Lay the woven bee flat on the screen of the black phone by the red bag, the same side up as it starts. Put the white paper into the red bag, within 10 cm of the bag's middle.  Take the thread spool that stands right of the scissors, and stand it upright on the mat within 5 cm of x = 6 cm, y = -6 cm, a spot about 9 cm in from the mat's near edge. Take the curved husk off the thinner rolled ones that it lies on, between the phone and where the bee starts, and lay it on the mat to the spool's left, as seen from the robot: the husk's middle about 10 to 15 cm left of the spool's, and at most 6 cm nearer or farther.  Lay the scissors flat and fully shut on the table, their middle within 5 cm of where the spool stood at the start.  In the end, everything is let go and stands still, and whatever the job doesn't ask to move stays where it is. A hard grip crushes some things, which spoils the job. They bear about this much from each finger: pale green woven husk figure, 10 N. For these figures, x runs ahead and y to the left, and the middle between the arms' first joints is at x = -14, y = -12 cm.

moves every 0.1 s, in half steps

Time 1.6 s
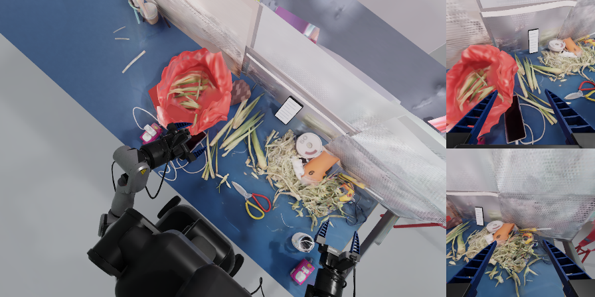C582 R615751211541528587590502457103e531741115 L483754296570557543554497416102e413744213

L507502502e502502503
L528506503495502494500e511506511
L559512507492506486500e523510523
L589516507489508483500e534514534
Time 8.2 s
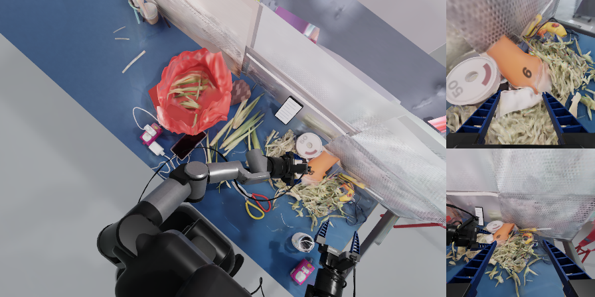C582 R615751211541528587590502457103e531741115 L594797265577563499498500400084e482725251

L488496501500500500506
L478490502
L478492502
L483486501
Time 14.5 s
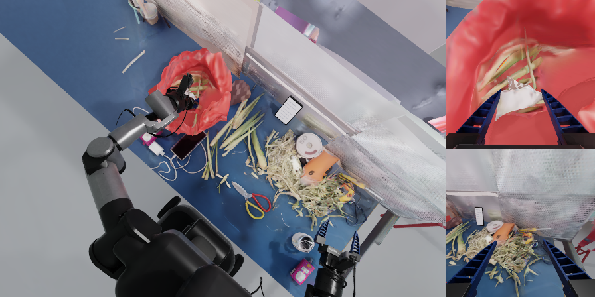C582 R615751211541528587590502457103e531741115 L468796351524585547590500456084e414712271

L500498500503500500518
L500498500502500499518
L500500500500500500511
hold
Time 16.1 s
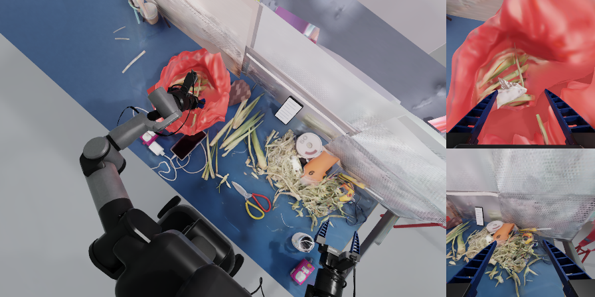C582 R615751211541528587590502457103e531741115 L475782347524586545590498456101e412710271

L533372484e494484505
L520372484504502499500e494484505
L508382484506500501500e492486503
L499406486507500502500e494490502
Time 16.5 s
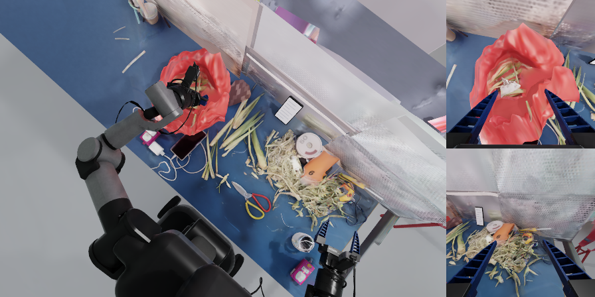C582 R615751211541528587590502457103e531741115 L478758343524585546590499456101e411708272

L498440491e497494502
L499476498e498496501
L498494501
hold
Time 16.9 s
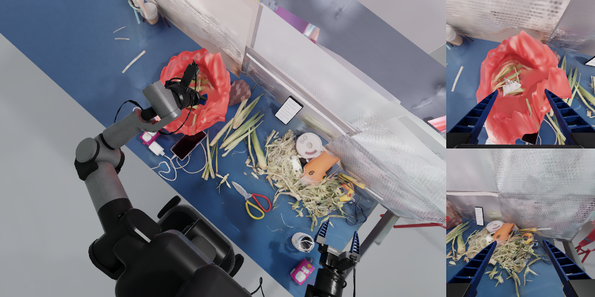C582 R615751211541528587590502457103e531741115 L478753343524585548590500455101e411707272

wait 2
L504500499e502500503
L515504493501508504500e507500502
L530510484503518508500e512502506
L546518474504528512500e518504506
L561524465507536515500e525506509
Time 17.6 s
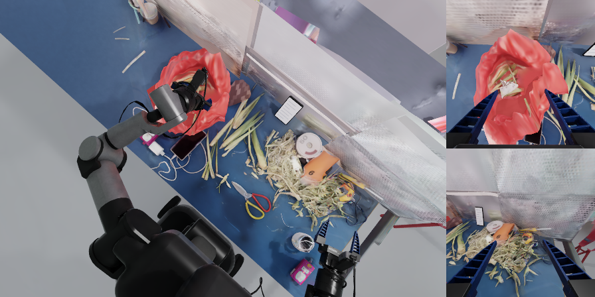C582 R615751211541528587590502457103e531741115 L484756339525585546582507443101e413707273

L574526455508544517500e529506511
L582530443510552520500e534506511
L588532437512558521500e538506513
L592534426514566525500e544504514
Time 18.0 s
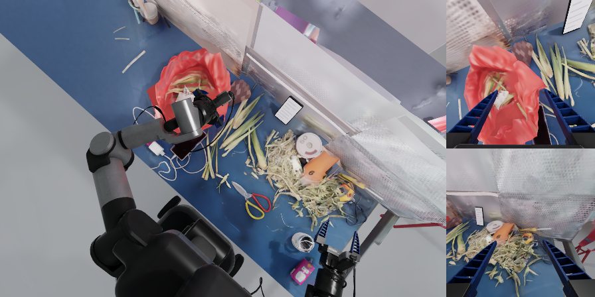C582 R615751211541528587590502457103e531741115 L501762327529586542551524417101e420708275

L592534416517570525500e547502514
L591534406518574526500e548500513
L585536398521578527500e551496513
L579536393524582527500e553494512
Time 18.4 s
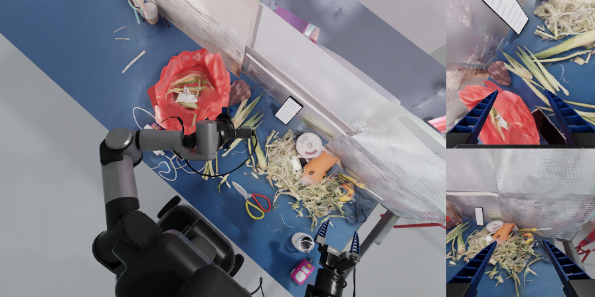C582 R615751211541528587590502457103e531741115 L518770308534586538495542409101e430708278

L566538390525584529500e554492511
L555536388525586529500e554488511
L541538390528586529500e554484511
L527538395528586529500e553482509
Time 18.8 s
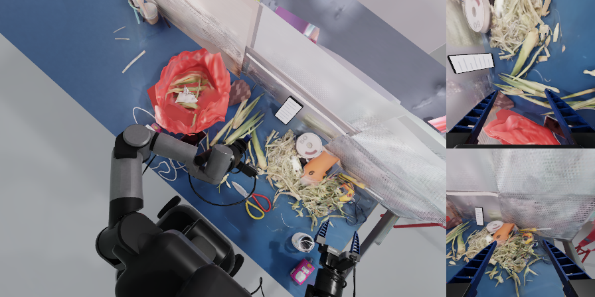C582 R615751211541528587590502457103e531741115 L528778285537587532435549441101e440705280

L512540399528586529500e551480506
L498538410529582528500e549478505
L486538420529580528500e546478504
L477536432527576527500e542476502
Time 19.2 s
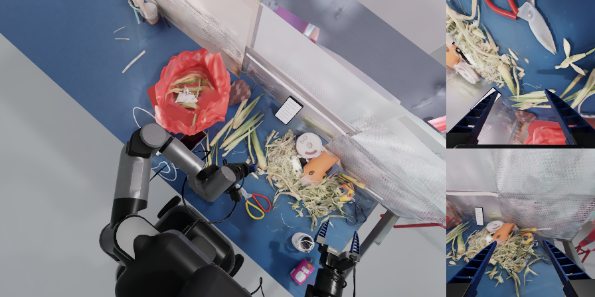C582 R615751211541528587590502457103e531741115 L527786268536589528408538500101e450701281

L467534445527572527500e540474502
L461532457525566526500e537474502
L459528466521560524500e533476500
L459524476520554522500e527476499
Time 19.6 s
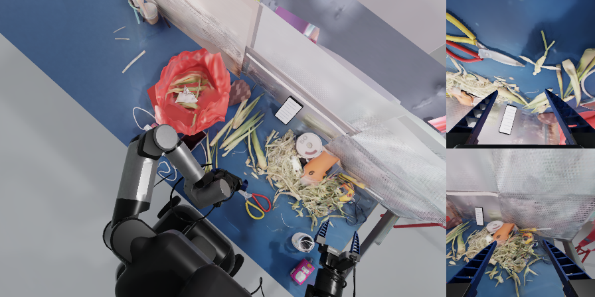C582 R615751211541528587590502457103e531741115 L518792259533591527414517547101e456696281

L460520485518546519500e524478499
L464516490515540516500e520480500
L471510495513532513500e516484498
L479508496507522509500e512488499
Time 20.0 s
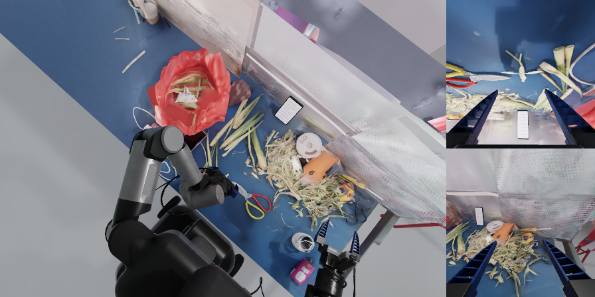C582 R615751211541528587590502457103e531741115 L511795258530591528428502569101e460693281

L489504499505512506500e507494499
L497502500502506503500e504498499
hold
hold
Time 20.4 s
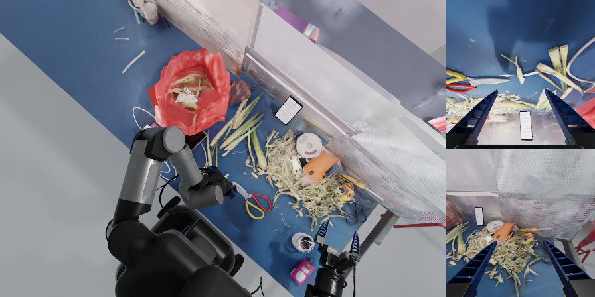C582 R615751211541528587590502457103e531740114 L511796258529591528431500572101e461692281

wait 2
R490510490492496503500e503494488
R459538461473486508500e510476454
R426570415448478515500e519450417
R404592374428476521500e524428398
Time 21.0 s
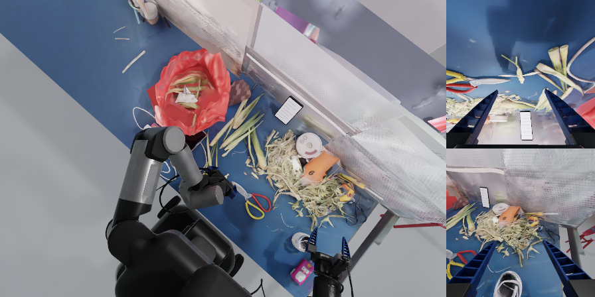C582 R604762199527553580594501467103e533734104 L511796258529591528431500572101e461692281

R399588351422478520500e526416401
R412566355431482519500e524420420
R444540396453488511500e517444451
R480512455480496503500e508476481
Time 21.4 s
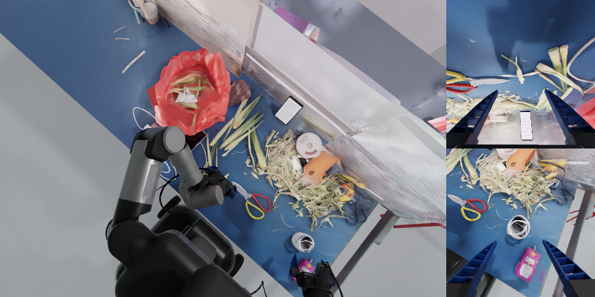C582 R589774175512583554597500477103e538721091 L511796258529591528431500572101e461692281

R494502489
hold
hold
hold
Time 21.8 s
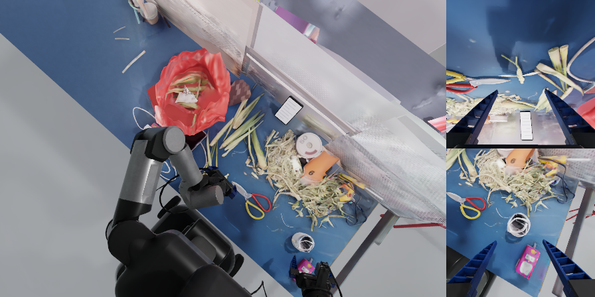C582 R589774175513584553597500477103e538721090 L511796258529591528431500572101e461692281

R500504503 L500504500500500500460
R501508504 L499508498500500500460
R501508507e514480489 L499510498500500500460e476528501
R501508507e516476485 L499508498500500500460e467534500
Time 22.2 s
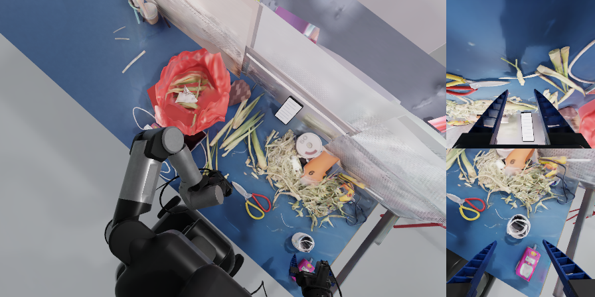C582 R589774176513584553597500477103e539720090 L510797257529592528432499573047e459695281

R498510501 L500508503499496498465
R500510503 L501508502499498498481
R502508506 L501506502500500500495
R503508508e509492495 L501506502e472530497
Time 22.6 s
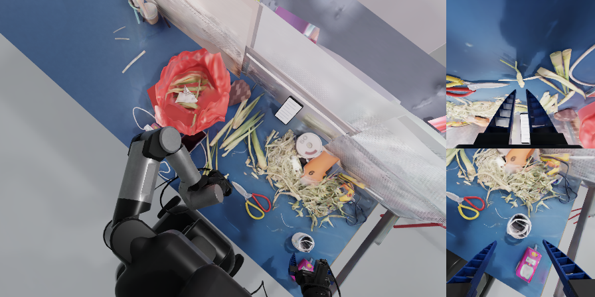C582 R589776177513584553597500477103e540718089 L510799257529592528431499573021e457698281

R502508506e509490495 L500508500e466536496
R500510503 L497510502
R501510504 L500508503
R502508506 L501506502
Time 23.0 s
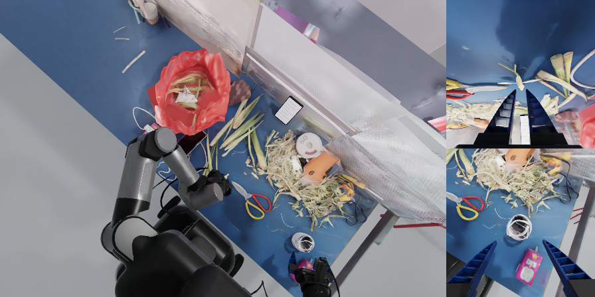C582 R589778178512584552597500477103e542718089 L510801257528592528431499572021e453703280

R501504504 L502504499e488512497
Le489510499
hold
L502498506
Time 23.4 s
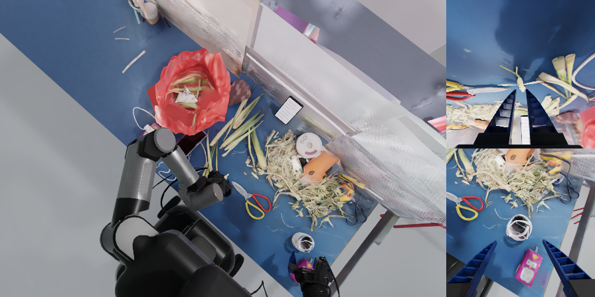C582 R589778178512584553597500477103e542718089 L510801257528592527431500573021e452704280

L502498506
L501498504
hold
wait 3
R502510506 L500502500
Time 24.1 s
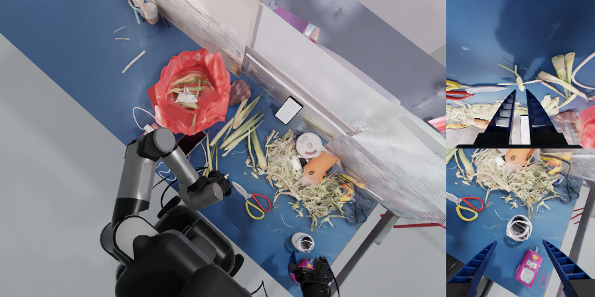C582 R590778178513584553597500477103e542718090 L510801257529592528431500572021e452704280

R504520512 L500506500
R502522516 L500508500
R502522516 L500508497
R502522516 L500508497e489516496
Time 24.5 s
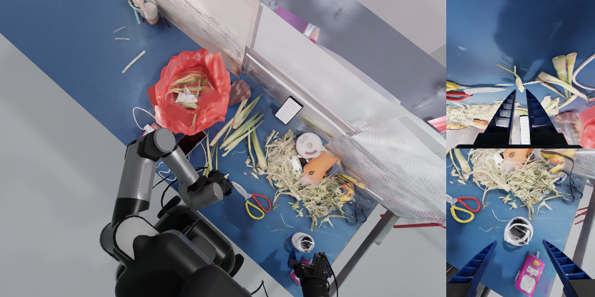C582 R591783181513584553597500476103e543721092 L510802258529592528431500572021e452705280

R502524516 L499508496e486516495
R502524516 L499508498
R502524516 L500506500
R502524516 L502506499
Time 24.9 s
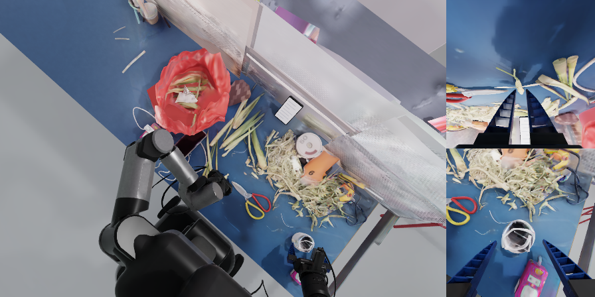C582 R591788184513584553597500476103e544724095 L510803258529592528431499572021e450707279

R501516512 L502506496
R501514512 L500506497
R503518513 L500508497
R501518512 L500508497
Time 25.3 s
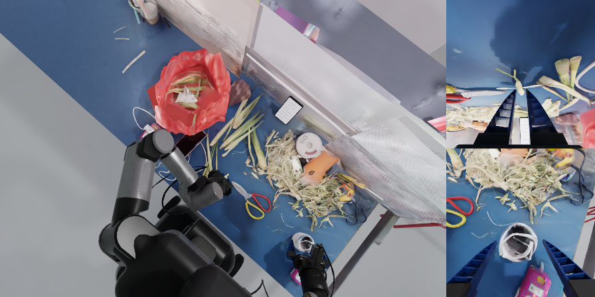C582 R592791186513584553597500476103e544726097 L510804258529592528430500572021e450708279

R502514509 L499508496
R501506504 L499504496
L499504496e493508498
R500500500500498497460 L499502496500500500488e493506498
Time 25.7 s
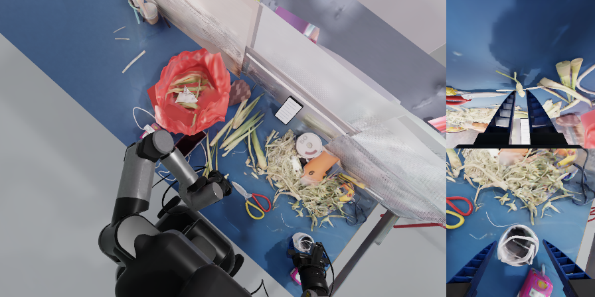C582 R592793187513584553597500477096e544727098 L510805257529592528431500572018e450709278

R500500500500498497460 L499502498500500500488
R497500500500498500473 L502500499500502500493
R498500501500500500491
R500500500500500500491
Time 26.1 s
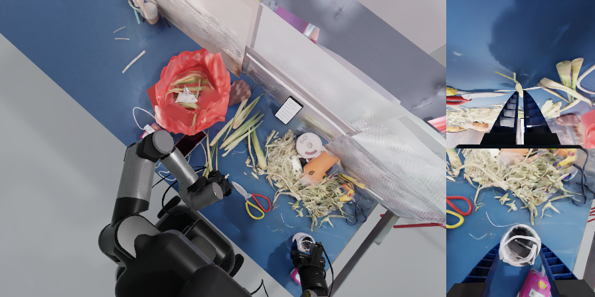C582 R592793187513584553597500477072e544727098 L510805257529592528431500572008e450709278

R500500500500500500491
hold
R500488500 L500488500
R500476500 L500476500
R503470500 L501470502
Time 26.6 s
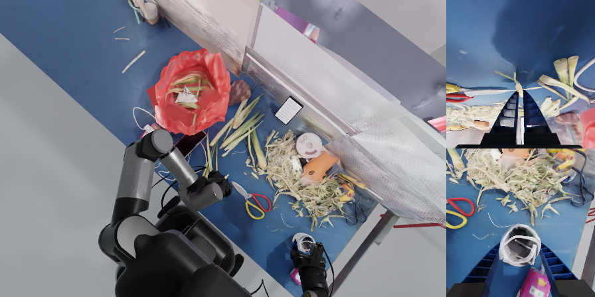C582 R592790188513584553597500477072e545726098 L510802257529592528431500572008e450707279

R503482498 L500480503
R503482498 L500480503
R500478497 L500474503
R503472500 L502470503
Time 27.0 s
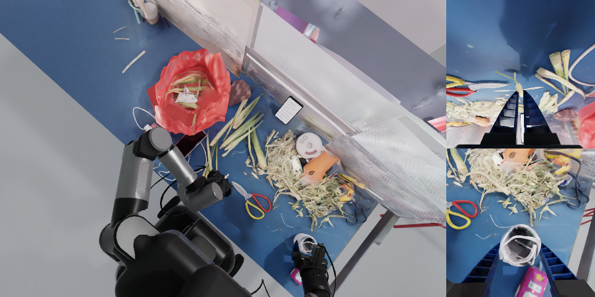C582 R592786187513584553597500477072e546725097 L510798257529592528431500572008e449705280

R502482499 L501482502
R504492499 L501494502
hold
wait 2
L493498511497494500500e487498503
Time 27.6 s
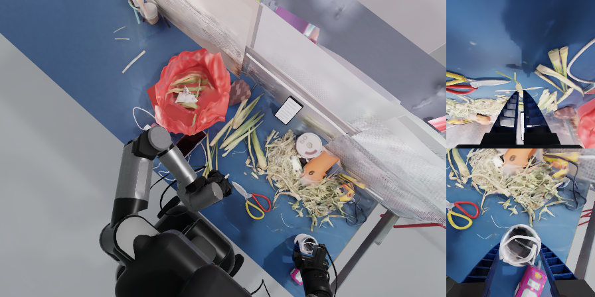C582 R592784187513584553597500477072e546724097 L510796257529592528431500572008e448704281

L472500532494478499500e455496504
L440500562492460499500e418494503
L408498590490448500500e386484500
L381492611493442501500e370468493
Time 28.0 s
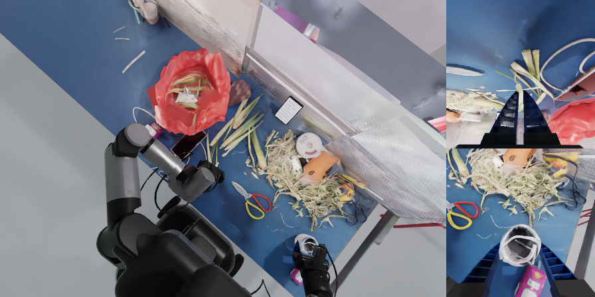C582 R592784187513584553597500477072e546724097 L496795272521593530413504549008e432701281

L360482620498440501500e370454483
L353470615505444503500e383442474
L364464599508454504500e408438473
L390466573508466504500e433444476
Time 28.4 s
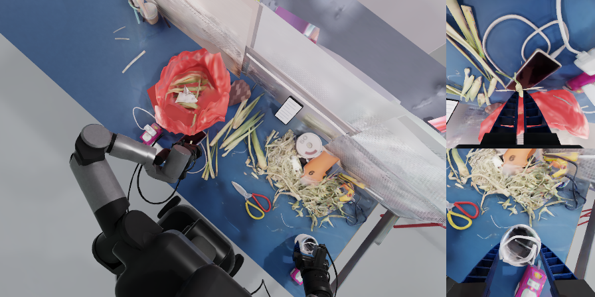C582 R592784187513584553597500477072e546724097 L469789294506592538401501514008e410690276

L430476544505480503500e462462484
L474490515501494502500e485484494
L496498501
hold
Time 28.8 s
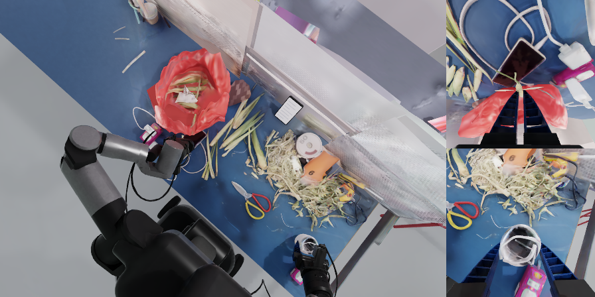C582 R592784187513584553597500477072e547725097 L463787298503592540400499509008e406686275

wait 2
R495502507500498500490e501502502
R478504524501494502490e506508511
R455508550504488505490e512514521
R431508574506482508490e519522534
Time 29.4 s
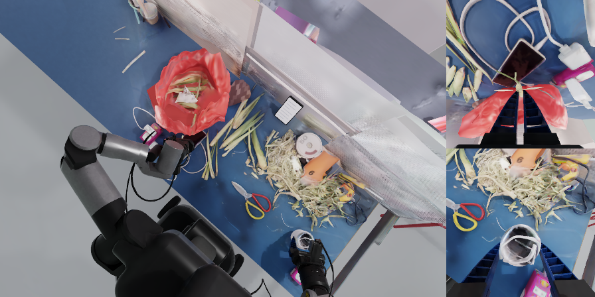C582 R587785194508583554598502482072e548726100 L463787298503592540400499509008e406686275

R410506593507476509490e523526546
R392502602507472509490e527528555
R376498607506466508490e532528564
R362494603505462506490e533526571
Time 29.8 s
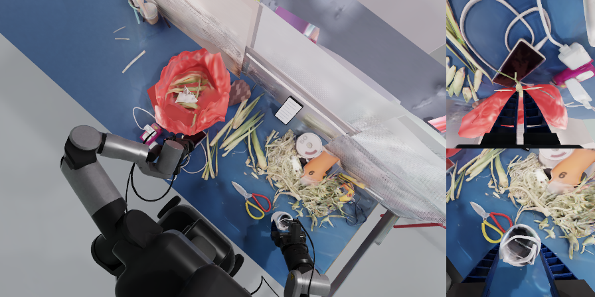C582 R565786213492582557600508502072e554731111 L463787298503592540400499509008e406686275

R353490595505460503490e534522575
R349490580504458502490e532516577
R348490563503456500490e530512578
R356490544502456496490e528506577
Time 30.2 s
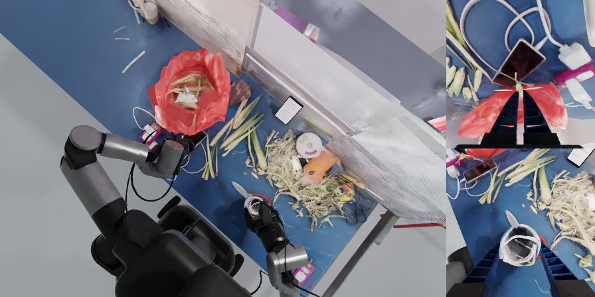C582 R536785228475581554595509530072e560734126 L463787298503592540400499509008e406686275

R367494525502458493490e527502573
R382496511501460492490e523496568
R399500500500464490490e519494564
R418502493500470490490e516492553
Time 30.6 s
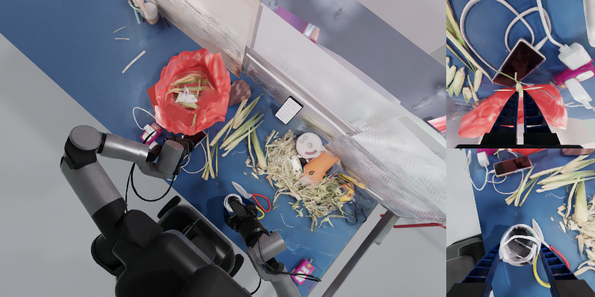C582 R515785229468583546585503553072e565734139 L463787298503592540400499509008e406686275

R436506486501474492490e512492541
R455506487499480493490e509494531
R472502494500488497490e505496519
R486498498502494499490e502498509
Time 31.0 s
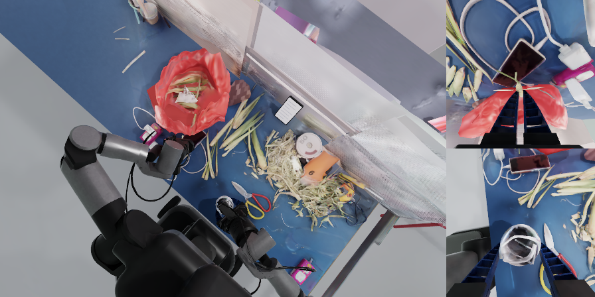C582 R507786227467584542578500562072e567732145 L463787298503592540400499509008e406686275

R493498501
R496498501
R497498500
R496500498
R496500498
R496500498
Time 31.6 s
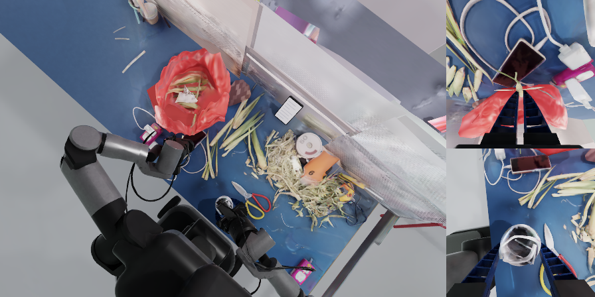C582 R507786227466584542578500563072e567732145 L463787298503592540400499509008e406686275

R497498500
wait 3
R500506500 L500512500
R500512500 L500524500
R502512499 L499522498
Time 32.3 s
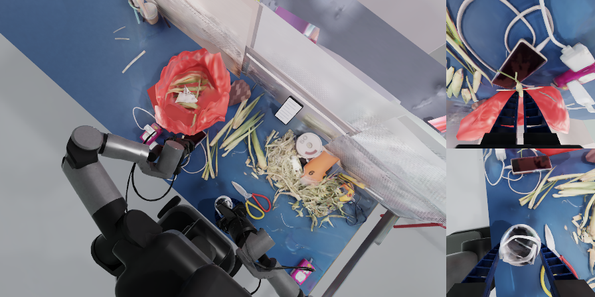C582 R507787227466584542578500563072e567732145 L463789298503592540400500509008e407688275

R502512499 L499522498
R500512500e511492507 L500526500
R500514500e512490506 L498532497
R506514501 L498532497
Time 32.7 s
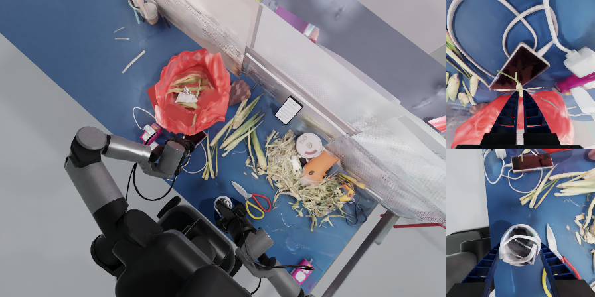C582 R506789227466584542578500563072e568732145 L463794298503591540400500509008e407692275

R504514499 L499532498
R504510499 L500520497
R502510499 L499522498
R503514500 L499528498
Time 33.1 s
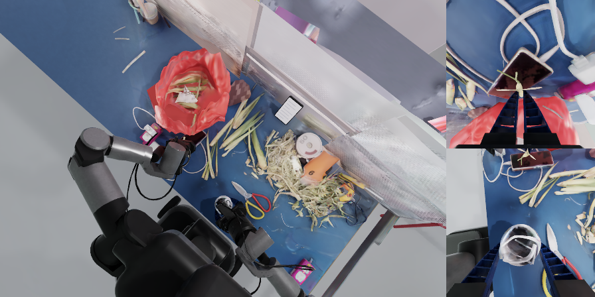C582 R507791227466584542578500563072e568732145 L463799299503591540400500509008e408695274

R502512499 L498522497
R502506499 L500510497
L500502500
R500502500500500500531 L499502498500500500517
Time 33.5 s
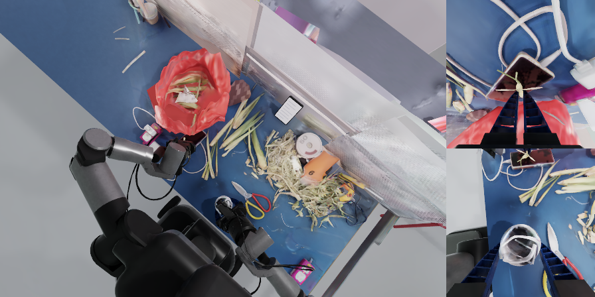C582 R507792227466584542578500563076e567732145 L463801298503592540400500508011e409697274

R500502500500500500531 L499502498500500500517
R502502499500500500522 L499502498500500500509
R500502500500500500505 L500500500
hold
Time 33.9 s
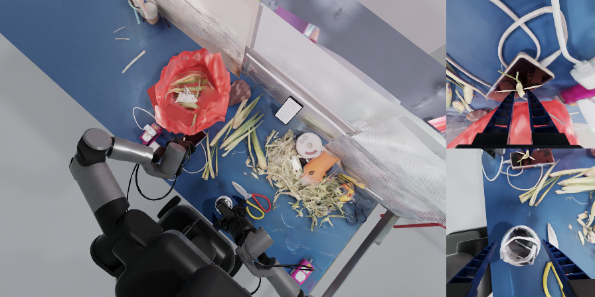C582 R507792227466584542578500563101e568732144 L462801298503592540400500508024e409696274

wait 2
R505490496 L502490496
R508480491 L503480495
R511478491 L503478498
R511476491 L504476499
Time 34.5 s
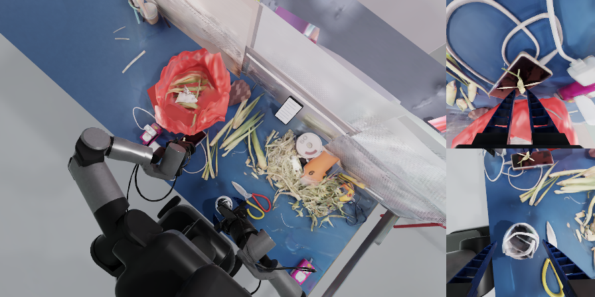C582 R508789225466584542578500563101e569730143 L463798297503592540400500509024e408695275

R513474490e523480500 L505472496
R513472490e526476500 L506470498
R511472489 L506472498
R510474487 L505472496
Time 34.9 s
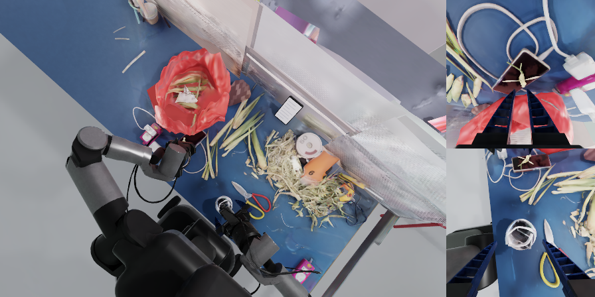C582 R510784223466584542578500563101e573727142 L464793296503592540400500509024e408692275

R513474490 L505472496
R513472490 L506472498
R513472490 L506472498
R511476491e522474503 L506476498
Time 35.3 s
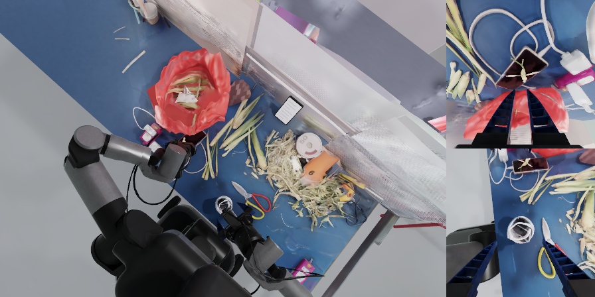C582 R512779220466584542578500563101e576724141 L465788294503592540400500509024e407689275

R508486497e518480506 L503486500
R503494500 L501494502
hold
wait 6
L504504505498498501500e504506502
